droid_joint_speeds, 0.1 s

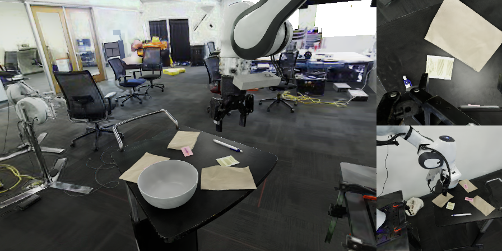R joints -5 9 -4 -128 6 137 20, 534 -69 149, 0 8 -100, 57 82 7, 88. Camera 362 538 449, 43 -80 -41, -89 -45 -5

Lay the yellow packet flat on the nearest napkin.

[-0.01, 0.35, -0.06, 0.10, -0.02, 0.25, 0.07, 0.00]
